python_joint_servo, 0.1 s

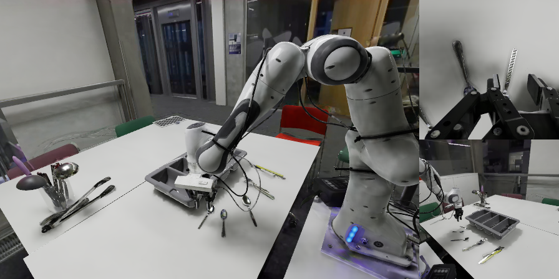R joints 32 21 -7 -124 11 144 87, 502 246 103, -5 6 -100, 94 35 -2, 40. Camera 74 717 689, 56 -71 -42, -80 -60 -6
arm.servo_j([0.558, 0.371, -0.117, -2.169, 0.199, 2.520, 1.512])
arm.gripper.move(0.040)

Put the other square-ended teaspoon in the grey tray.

arm.servo_j([0.613, 0.395, -0.154, -2.218, 0.169, 2.616, 1.659])
